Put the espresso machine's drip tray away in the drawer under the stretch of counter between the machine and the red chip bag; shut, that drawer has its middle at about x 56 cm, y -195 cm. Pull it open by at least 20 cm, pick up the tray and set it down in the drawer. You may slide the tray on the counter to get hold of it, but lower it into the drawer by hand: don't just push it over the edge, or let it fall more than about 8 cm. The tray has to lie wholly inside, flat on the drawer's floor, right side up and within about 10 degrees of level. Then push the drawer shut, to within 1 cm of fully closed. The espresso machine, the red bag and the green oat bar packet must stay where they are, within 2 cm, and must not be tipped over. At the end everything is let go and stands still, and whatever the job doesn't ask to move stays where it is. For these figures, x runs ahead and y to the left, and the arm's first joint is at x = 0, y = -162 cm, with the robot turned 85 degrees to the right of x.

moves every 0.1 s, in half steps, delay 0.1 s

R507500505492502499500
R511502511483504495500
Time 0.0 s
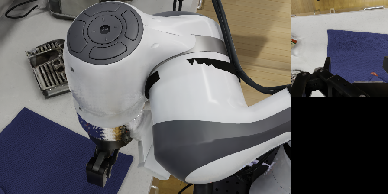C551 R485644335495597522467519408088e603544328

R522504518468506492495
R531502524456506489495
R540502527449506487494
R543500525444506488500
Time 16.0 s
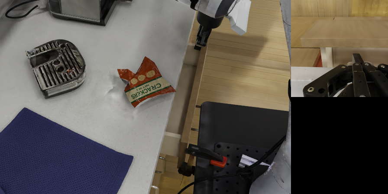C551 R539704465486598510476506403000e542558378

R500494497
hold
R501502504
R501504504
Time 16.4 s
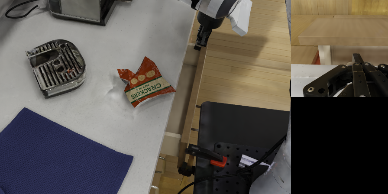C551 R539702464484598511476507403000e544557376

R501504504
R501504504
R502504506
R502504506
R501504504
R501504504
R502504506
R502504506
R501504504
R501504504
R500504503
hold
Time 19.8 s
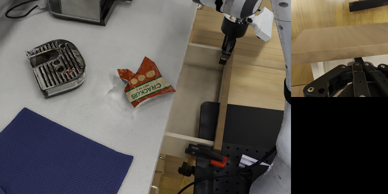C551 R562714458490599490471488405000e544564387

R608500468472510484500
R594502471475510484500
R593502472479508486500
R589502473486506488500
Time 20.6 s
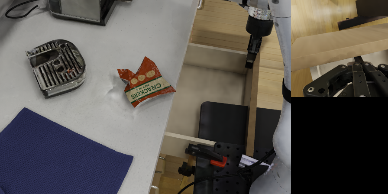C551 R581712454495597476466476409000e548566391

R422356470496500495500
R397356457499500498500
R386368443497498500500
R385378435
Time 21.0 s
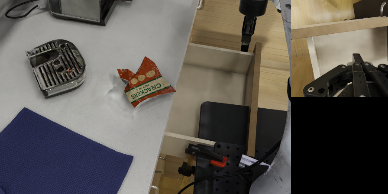C551 R572694454500597475468476408000e549556380

R405398438496500501500
R423414444
R456444454
R482466461
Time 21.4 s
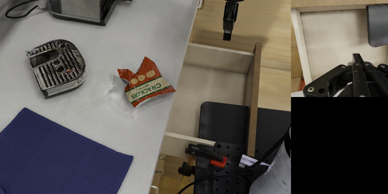C551 R556680450500597475471476407000e555548368

R500484467
R506492469
R506494472
R503492475
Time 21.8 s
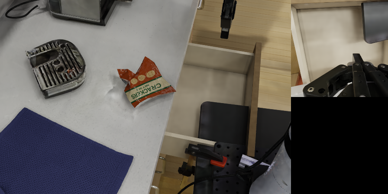C551 R555678448499597475470475408000e558546366

R499492480
R497492487
R499494493
hold
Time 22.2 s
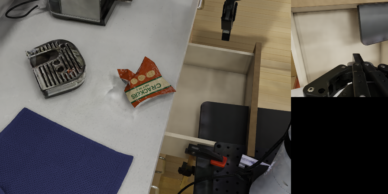C551 R555677446499596473469475408000e560545364

hold
hold
hold
hold
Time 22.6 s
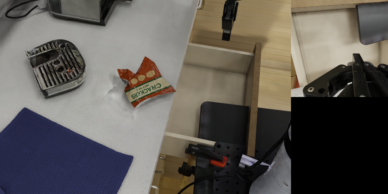C551 R555677445499596473469474409000e561545364

hold
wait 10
R498500504
R498500504
hold
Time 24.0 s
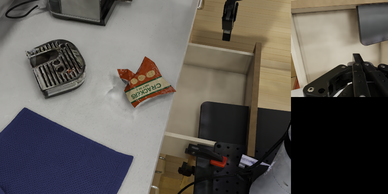C551 R555677445500596473469475409000e561545364

hold
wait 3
R479492486507504499500
R459486474513512497500
R437478458520518497500
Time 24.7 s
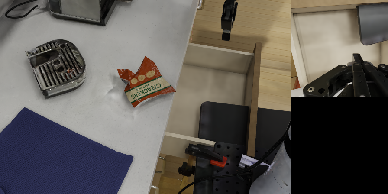C551 R555677446501597474468476409000e561545363

R418472442526522500500
R411468430528526506500
R430474441521520511500
R427472440521520514500
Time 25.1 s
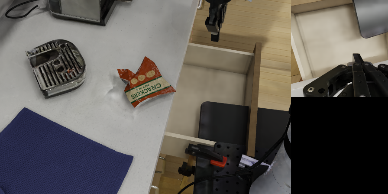C551 R545674441506599484458488410000e570542357

R427474443521520511500
R417474441525524509500
R431478448521518507500
R430480453519518505500
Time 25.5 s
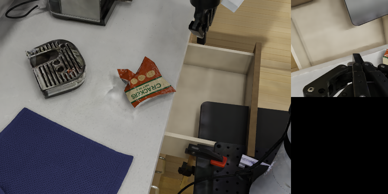C551 R534671435504600494450496414000e581540352

R429482459518520506500
R421482461519522505500
R436486467517516505500
R432490472514516504514
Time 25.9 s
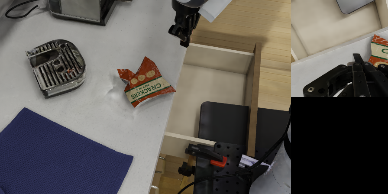C551 R521668429504600502441504419000e582540348

R427492479511516504505
R417492482512518503500
R428494486510514503494
R421498494510512503505
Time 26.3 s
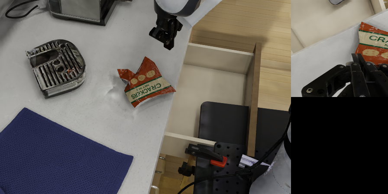C551 R512666426503600506436507424005e580540348

R416502500508514501500
R406502503507516502500
R418504503504512502500
R413506505504512502500
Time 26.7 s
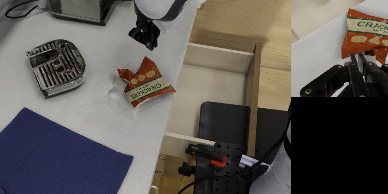C551 R501665425503599510432510428010e574540349

R409508508504514502500
R401508507502514503500
R415508506501512502500
R413508505501512502508
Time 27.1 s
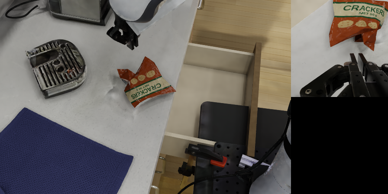C551 R487664426503599512428510432010e564541350

R411508507501514502508
R403506506501514502506
R418506503500512500500
R418506503500512500500
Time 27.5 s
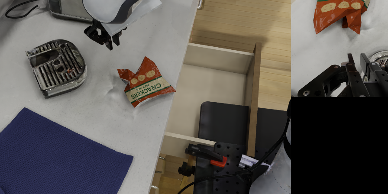C551 R476665426502599513425510435019e556543352

R414506504499514498500
R407504505500516500500
R421504504499514498500
R416506503499514498508
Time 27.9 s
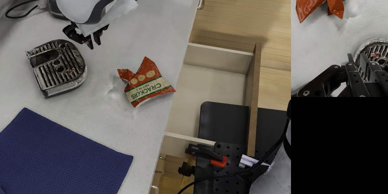C551 R462664427502599514421511440019e546546353

R413506503499514498508
R404504504500514500506
R418506503500512500500
R417510505500512500505
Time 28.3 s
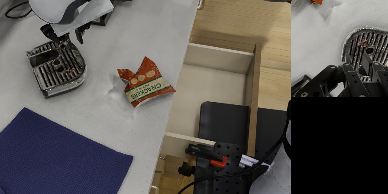C551 R451664427503599515418511443027e539550354

R414512504497514500505
R404512504496516501505
R417512505496512501500
R417522505493512501500
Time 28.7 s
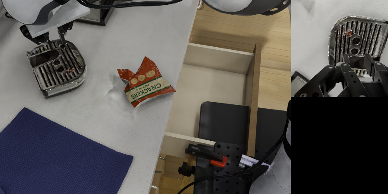C551 R439665427502599514415510447032e530555355

R423532505490512500500
R427534507488512501500
R433534509488512501500
R449528510490510503500
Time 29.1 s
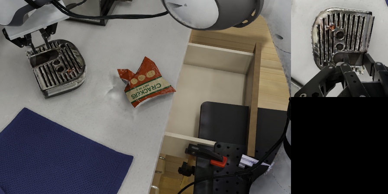C551 R429669427502599511413507451032e523562358

R459526507490508503500
R468522505488506501500
R474520503488506501500
R477518503490504503500
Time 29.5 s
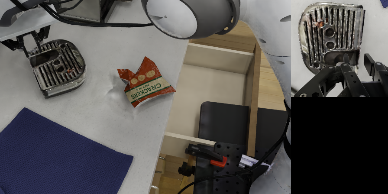C551 R424673428502600507412505453032e518568360

R480518501490504503500
R483518501490504503500
R484516500490502503500
R484514500491502502500
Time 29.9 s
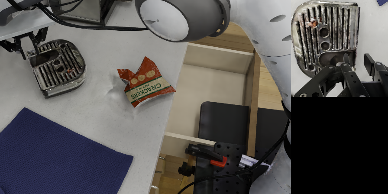C551 R421676428501600503411502455032e516571363

R487510500491500502500
R492506499493500501500
R494502499
hold
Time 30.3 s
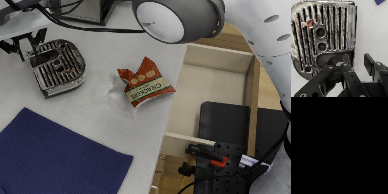C551 R420677428501600502410501456032e515573364

hold
hold
hold
hold
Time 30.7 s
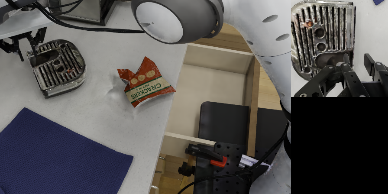C551 R420677428501600500410501456032e515573364

hold
hold
hold
hold
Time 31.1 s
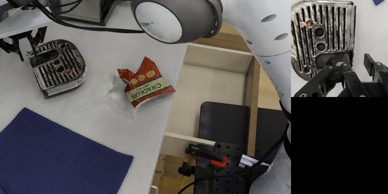C551 R420677428500600499410500455032e515574365

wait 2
R501520494500502500500
R500542487500506500500
R501552489
R499554493503506500500
R499544498504506502500
R497534500505506503500
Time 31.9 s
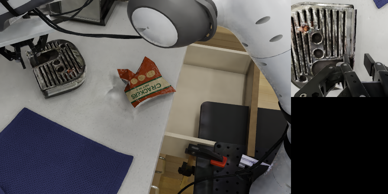C551 R420683426502600498411501455032e513576365

R497524500504506505500
R499520498504506505500
R500518500504506505500
R500518500502506503500
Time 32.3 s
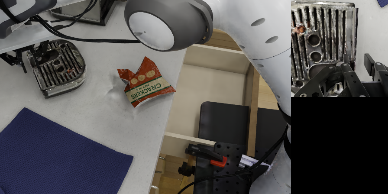C551 R419687426501600498410501456032e512578365

R502520499504504502500
R502522499504504502500
R502514499504504502491
R502506499504504502491
R502508499504504502471
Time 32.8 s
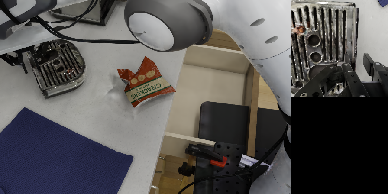C551 R419687427501600498410500456026e512578365

R503506498504504502478
R503506498504504502481
R502506496502504503491
R502506496502504503494
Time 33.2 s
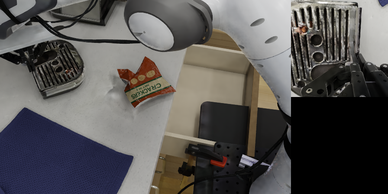C551 R419687427501600498410500456007e512578365

R502506496502504503494
R502506496502504503494
R502506496502504503494
R502506496502504503494
R502506496
R502506496
R502496496
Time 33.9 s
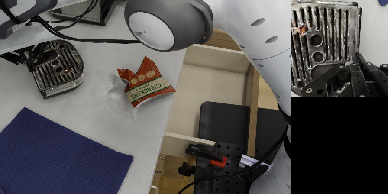C551 R419687427501600499410500456007e512578365

R502484496
R502460496
R502434496
R502398496
R506370495
R511352494
